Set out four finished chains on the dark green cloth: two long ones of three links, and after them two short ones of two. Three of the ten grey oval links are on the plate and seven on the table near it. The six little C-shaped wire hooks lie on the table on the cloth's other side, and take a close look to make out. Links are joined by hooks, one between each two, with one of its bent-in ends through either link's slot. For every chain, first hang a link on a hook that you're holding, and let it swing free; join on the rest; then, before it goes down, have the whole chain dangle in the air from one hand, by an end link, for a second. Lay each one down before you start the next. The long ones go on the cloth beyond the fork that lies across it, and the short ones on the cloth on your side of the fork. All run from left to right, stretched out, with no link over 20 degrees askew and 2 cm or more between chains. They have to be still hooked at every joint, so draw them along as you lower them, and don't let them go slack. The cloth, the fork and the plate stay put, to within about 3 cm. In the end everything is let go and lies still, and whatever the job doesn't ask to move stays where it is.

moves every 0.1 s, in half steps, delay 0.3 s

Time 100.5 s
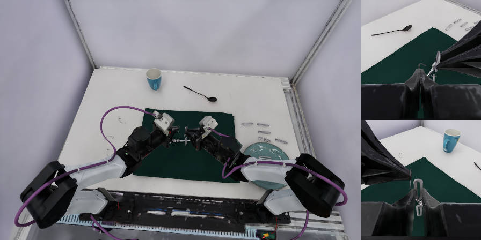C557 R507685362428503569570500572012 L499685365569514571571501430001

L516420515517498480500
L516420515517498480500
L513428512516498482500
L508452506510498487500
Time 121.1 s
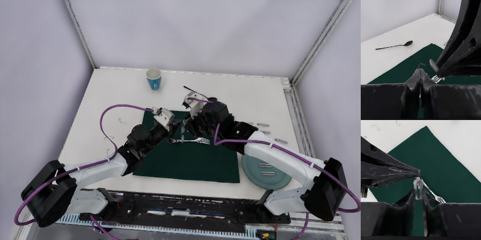C557 R506673362437549560569500573012 L502675367569503572572500431001

R500488503
R502496501
hold
R502502497
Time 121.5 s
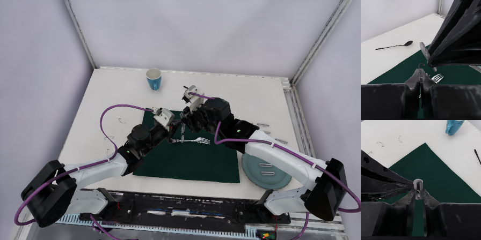C557 R503666365434540563569499572012 L502675367569503572572500431001

R504502495
R504502495
R504502495
R501504496
R502508497
R501510498
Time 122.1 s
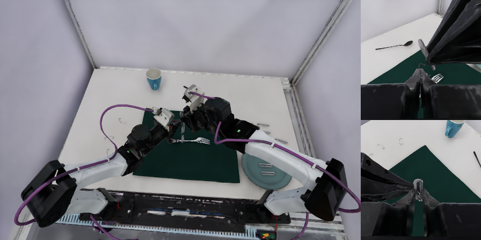C557 R503665365434539564569500572012 L502675367569503572572500431001

R501510498
R501510498
R503510500
R503510500
R503510500
R503508500
R503504500
hold
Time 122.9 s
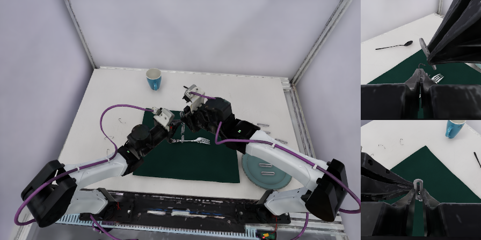C557 R503665364433539563569500573012 L502675367569503572572500431001

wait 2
L498500496
L496500495
L496500495
L495500496
L495500496
L495502496
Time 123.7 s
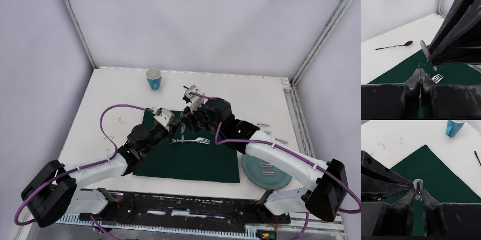C557 R503666364433540563569500573012 L502675367569502572572500431001

L497502498
L498506496
L500512497
L498512499
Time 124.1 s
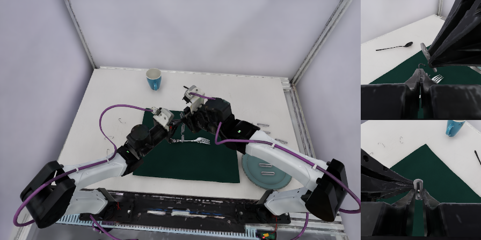C557 R503666364433540563569500573012 L501673366569501572572500431001

L498510499
L498506499
L500502500
hold
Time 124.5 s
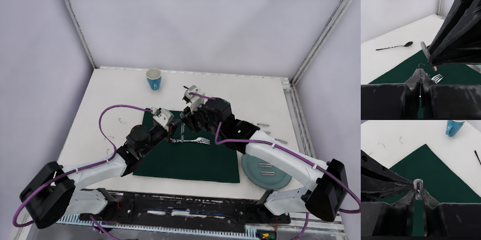C557 R503666364433540563569500573012 L501675366569502572572500431001

hold
hold
R499504502
R496510502
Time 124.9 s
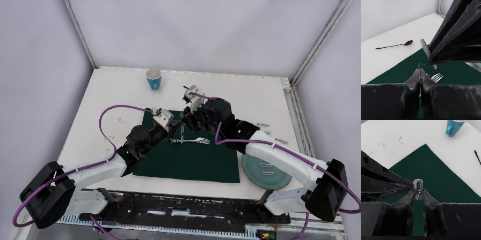C557 R503666364433540563569500573012 L501675366569503572572500431001

R495514504
R495518504
R490512510
R484502515
R481496516
R477496520
R476488522
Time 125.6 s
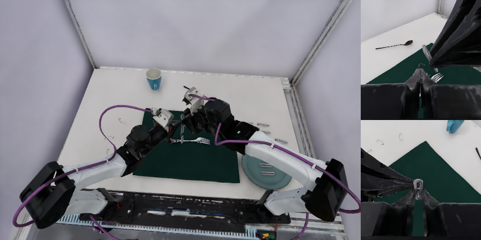C557 R504668364434541563569500573012 L501675366569503572572500431001

R475480523505500504500
R477474520506500505500
R481476516506500505500
R486484512505500504500
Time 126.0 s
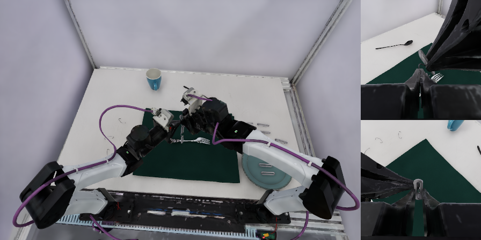C557 R502670365435543562569500573012 L501675366569503572572500431001

R486486512
R486486512
R486486512
R487486510
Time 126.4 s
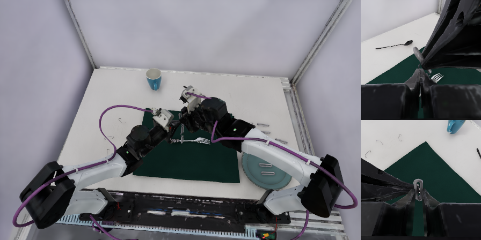C557 R502669366434542562569500573012 L501675366569503572572500431001

R491488506
R495490504
R496492502
R496494502
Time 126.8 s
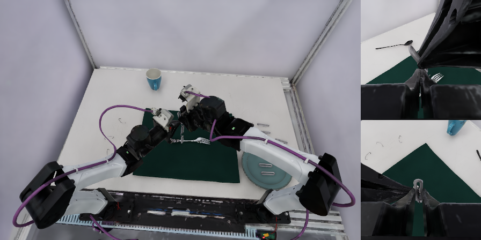C557 R501668367434542563569500573012 L501675366569503572572500431001

R497496500
R497496500
hold
hold
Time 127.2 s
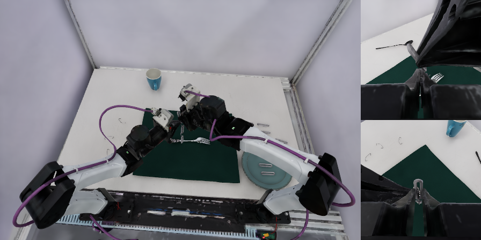C557 R500668367434541563569499573012 L501675366569503572572500431001

R499492504
R498486503
R495482506
R496484505
R500494503
hold
R504498498 L501500498500500500514
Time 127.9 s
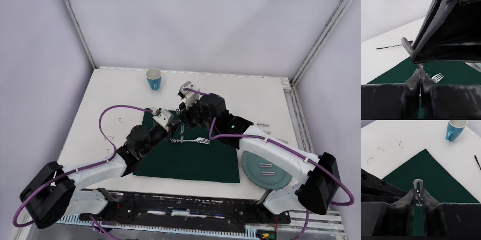C557 R499665368433539563569499573012 L501675367568502573573500432001

R504498498 L501500498500500500510
R505498496 L501500498500500500508
R505504496
R506508495
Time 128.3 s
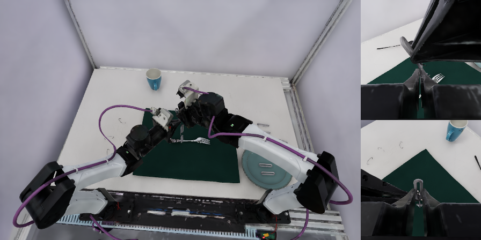C557 R498664368433539563569499573012 L501675367568502573573500432007

R506510495
R506510495 L493500490
R504508495 L484500481
R504508495 L475502473
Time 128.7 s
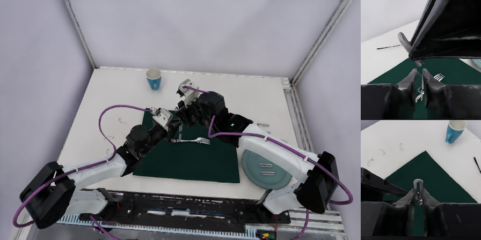C557 R498663369433539564569499573012 L501675367568502573573500432011

R504506495 L470508467
R502502497 L463524469482490504500
L462536474465482506500
L456544482454474508500
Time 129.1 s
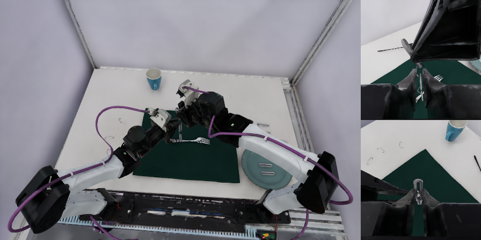C557 R499664368434540563569499573012 L499671365569499573573500431011

L448546493447466507500
L440544507444462508500
L433546512444460508500
L427552517442460507500
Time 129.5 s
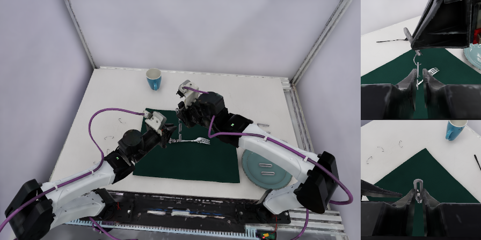C557 R499664368434540563569499573012 L495672359566508575575493435011

L419556524442458507500
L414558528442458507500
L417560530445460506500
R503506502500492487500 L419566531442464507504
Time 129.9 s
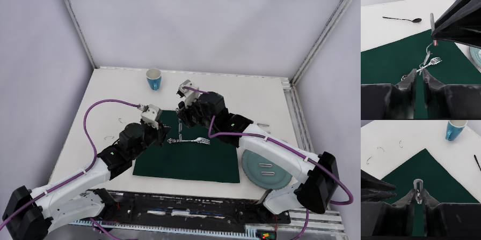C557 R499664368434540563569499573012 L488675360554527580584481450011

R508506503501484473500 L420570530444466505500
R523506510503476460500 L421566531443468502500
R534504521504470455500 L424562530444470501500
R530516517502476464500 L450546517460480500500
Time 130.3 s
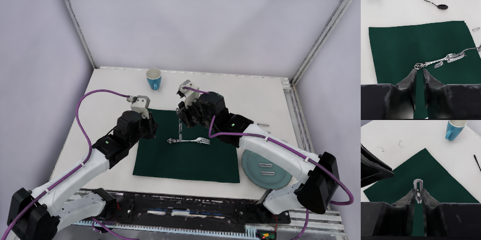C557 R500665368435543562568497573012 L474682368534550579593473477014

R545530517497474460500 L451546518460482500500
R554534515497470458500 L450548520460480500500
R544524515498474466500 L459538521466484499500
R556522519498474466500 L448542526464478501500
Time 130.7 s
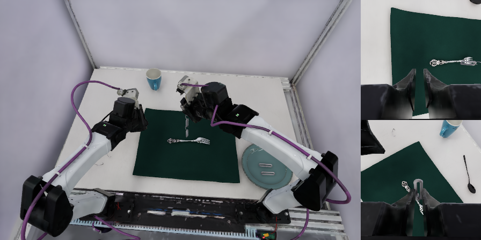C557 R505662371437550559560484578012 L464688373524565572596471495014

R561526516498470463500 L449546521463480499500
R557524518497472468500 L453538522466480499500
R566526525498472466500 L446544525464478501505
R567532521497470465500 L448546519463478499500
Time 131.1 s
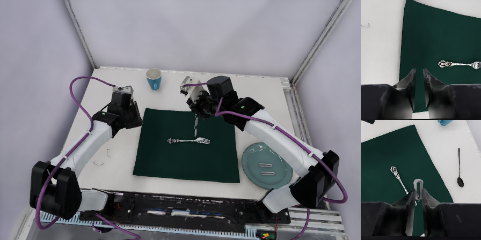C557 R513664374441560554550475583012 L458693377518576563595471508014

R564530518497470468500 L453542519464480501500
R572532521495470466500 L449544521463478499500
R574534521495470466500 L448548519460478500500
R570532520497470468500 L451546515460478500500
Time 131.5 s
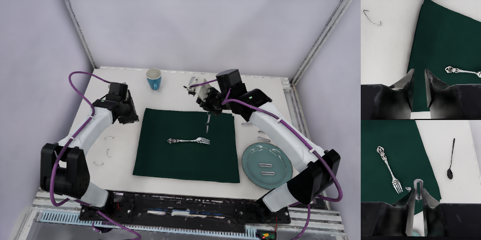C557 R525666378446569549538467587012 L451698383512584553594474521018

R573536520495470466500 L449548514460476500500
R573538520495468466500 L450550510457476500500
R564534518496470469500 L454544505460478500500
R566538519495468466500 L450548507456474502500
